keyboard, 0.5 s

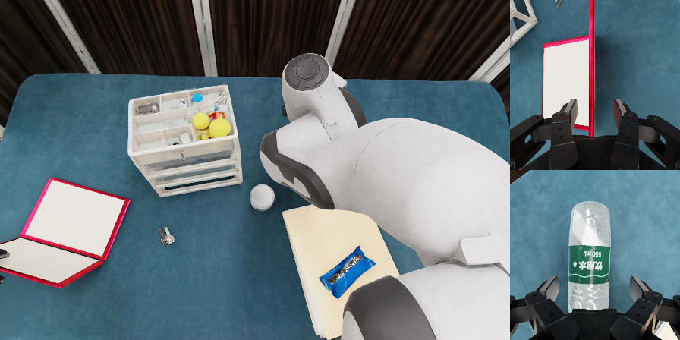R 143 772 401, 18 97 18, 77 -2 -64, 84. L -501 721 75, 34 88 33, -24 42 -88, 43. Camera 857, 1 93 36, 100 -1 0

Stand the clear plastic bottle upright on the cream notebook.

R> f35 w1 L> d24 r30 w40 k7 j5 z21
